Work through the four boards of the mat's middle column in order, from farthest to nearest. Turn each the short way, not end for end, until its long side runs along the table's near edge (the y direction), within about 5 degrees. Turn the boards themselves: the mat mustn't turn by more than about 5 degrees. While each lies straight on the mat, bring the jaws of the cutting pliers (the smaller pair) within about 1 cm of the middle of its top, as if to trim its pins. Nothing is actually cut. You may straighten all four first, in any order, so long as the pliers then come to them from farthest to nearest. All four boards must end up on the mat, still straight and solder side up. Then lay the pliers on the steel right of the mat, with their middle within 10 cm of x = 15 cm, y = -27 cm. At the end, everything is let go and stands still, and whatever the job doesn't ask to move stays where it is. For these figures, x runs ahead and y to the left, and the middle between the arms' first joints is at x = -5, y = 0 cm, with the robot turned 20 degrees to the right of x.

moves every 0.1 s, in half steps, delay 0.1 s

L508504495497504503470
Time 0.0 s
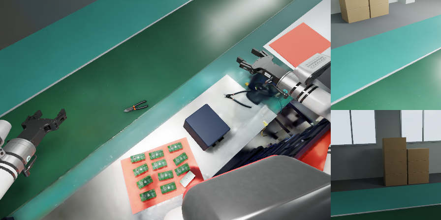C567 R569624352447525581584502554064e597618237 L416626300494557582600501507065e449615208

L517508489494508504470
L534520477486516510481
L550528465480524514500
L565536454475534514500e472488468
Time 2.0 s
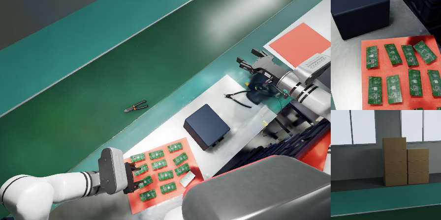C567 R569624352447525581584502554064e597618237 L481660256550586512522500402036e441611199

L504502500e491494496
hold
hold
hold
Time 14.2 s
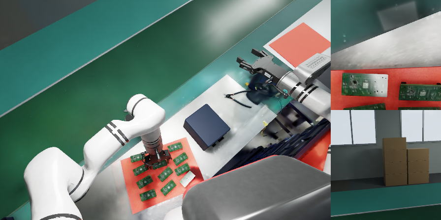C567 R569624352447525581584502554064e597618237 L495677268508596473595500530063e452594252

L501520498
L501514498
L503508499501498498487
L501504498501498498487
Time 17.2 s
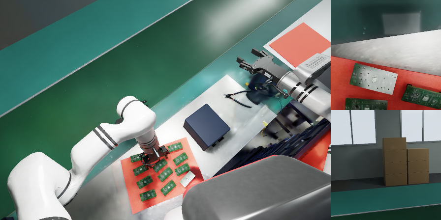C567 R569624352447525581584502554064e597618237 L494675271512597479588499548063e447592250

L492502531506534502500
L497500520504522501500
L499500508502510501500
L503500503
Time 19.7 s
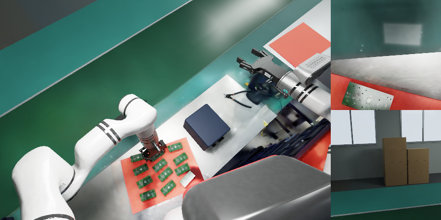C567 R569624352447525581584502554064e597618237 L493680276512598483579501562057e448592252

L499508504501492498500
L499506502500496500514
L500502500500498500507
L500500500500500500505
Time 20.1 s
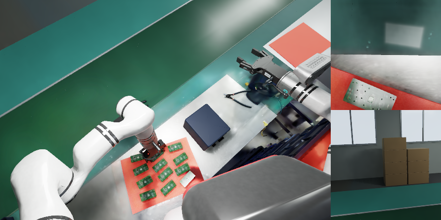C567 R569624352447525581584502554064e597618237 L493681277513598484577500564060e448592251

hold
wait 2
R489504496499498497500 L500486500
R479510494496496494500 L500474500
R450522485492492486500 L497458501503502499500
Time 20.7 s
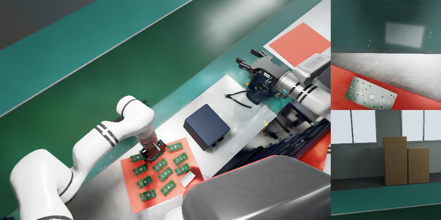C567 R568625352447527580583501555064e598618238 L493679276513598484577500564063e446592250

R429530479488488481500e522494498 L492450499505504498500
R406538471486482475500e530492511 L475464493513516494500
R411546470486480469500 L460484487520526493500
R398546470485476471500 L441494475528536494500
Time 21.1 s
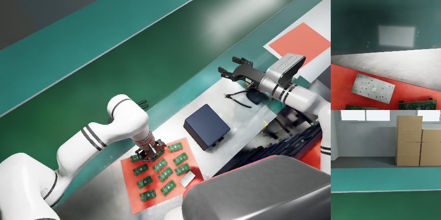C567 R550634346444544570576495565064e599618241 L490671275516598491584491554063e437589244

R392544468487474474500 L434492466533544491500
R391542467486472475500e500494575 L429492456537544493500
R388542468485472477500e503486589 L430494452540544496500e423490353
R397544472488470476500 L440494439539544500500e441482339
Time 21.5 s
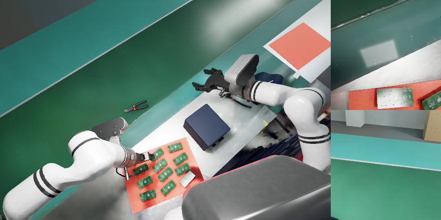C567 R529642339441560554563492577064e596617252 L479669268522597509595477520063e423587226

R395544471486470480500 L448492433540542502500
R391542467486468482500 L459492422539540504500
R387542466485466484500e454462594 L464494416536538505500
R386546468485468488500e451456589 L472494410535536509500
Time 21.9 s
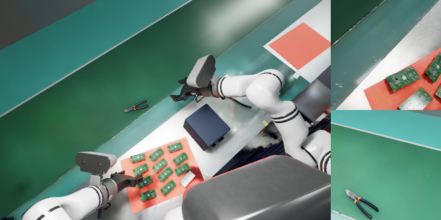C567 R504654331441575530541495591064e587612271 L471667253528590532594480474063e416577190

R394548479487470489500 L475494409534534511500
R405556490491480495500 L485494415531528509500
R413560497494488498500 L483496425527522508500e533426436
R443550498496494499500e456478520 L490496447517516506500
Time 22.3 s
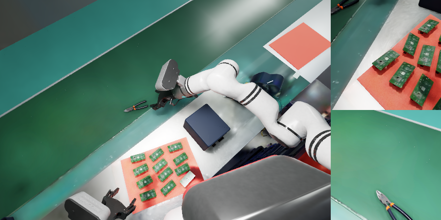C567 R488665329442580517527499596064e577606282 L468665239531583546587495451063e420563169

R461526500e478482517 L491498467509508504500
R485510505 L499498487506504502500
R496502505 L498500493
hold
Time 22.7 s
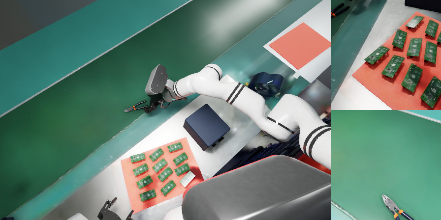C567 R482671329442580515526500597064e571603285 L467665233532581549584500446063e423557165

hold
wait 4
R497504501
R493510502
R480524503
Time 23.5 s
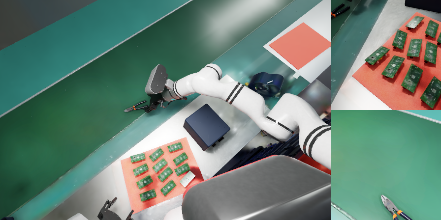C567 R482671330442580515526500597064e570603285 L467665233532581550584500446063e423557165

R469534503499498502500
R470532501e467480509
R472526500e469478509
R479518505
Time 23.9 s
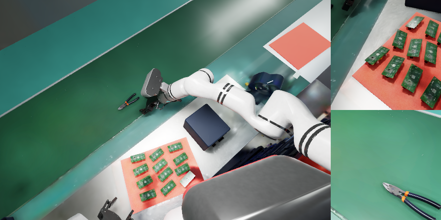C567 R477678331442580515525500597064e564600285 L467665233532581550584500446063e423557165

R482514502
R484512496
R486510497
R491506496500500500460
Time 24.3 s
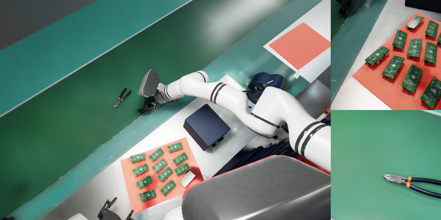C567 R474681332442580515525500597064e559597286 L467665233532581550584500446063e423557165

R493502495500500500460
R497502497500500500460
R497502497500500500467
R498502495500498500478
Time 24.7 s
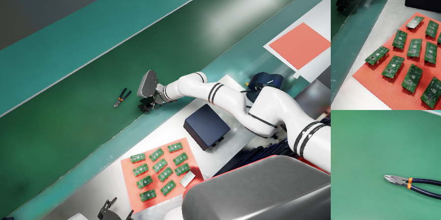C567 R474682332442580516525500597007e557597286 L467665233532581550584500446063e423557165

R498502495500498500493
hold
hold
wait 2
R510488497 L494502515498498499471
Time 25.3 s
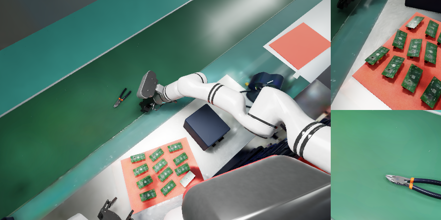C567 R473682332442580515525500597000e559597286 L467665233532581550584500446063e423557166

R517476496 L491504529498498499471
R541466494501494498540 L484506565500496500481
R554458486500490496540 L476510591500492500500
R562462477502478490540 L471512622502490501500
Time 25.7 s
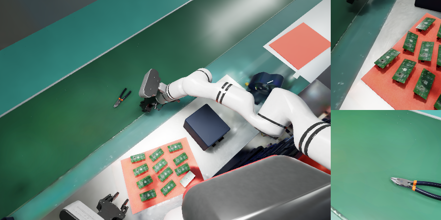C567 R478674328441580512520501598028e567599287 L463667245530582549586499450034e419563173

R563470468502466488522e555480529 L467514637499490502500
R568466457502458490509e556474532 L468512646500490500500
R577458454502454490500 L467510648502490501500
R580456451499452491500 L468512646502490501500
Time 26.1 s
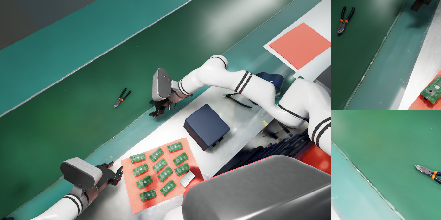C567 R489667320445583498494498600049e577596292 L456670269525583551590500457034e414573188

R579456449498450493500 L473512646500490500500
R568460455499456497500 L473512644500490500500e512530616
R559466463498464499500 L474510646500490500500e524530612
R542478475498476499500 L482510628499490497500
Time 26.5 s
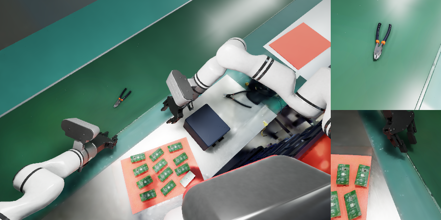C567 R504658308452585478457499590049e585591296 L446674301518583552594501466034e415579214

R527486485498486499500 L487506613501492496500
R513494494500494500500 L493504574501494498500
R506498500 L499502547
R504500501 L502500522
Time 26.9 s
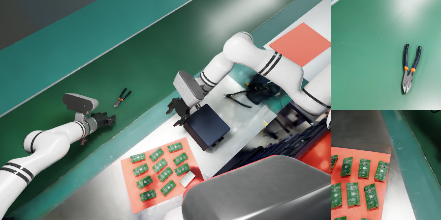C567 R507656306454585474451500587049e587590296 L443675318517583553595501469034e419582227

R506502502 L501498509
R504502501
R503502503
hold
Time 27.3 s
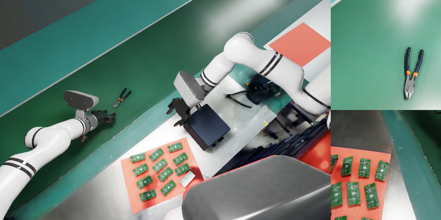C567 R507656306454585474451500587049e588590296 L443675319517583553595500469034e420583229

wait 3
L503502508
L505504515
L513506533
L518508549501504498500
L526510557
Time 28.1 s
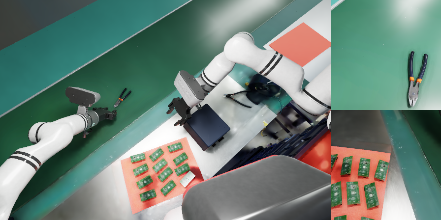C567 R507656306454585475451500587049e588590296 L444677325517583553595501468034e425585234

L528514556499502497500
L527516542
L524518528
L515520516
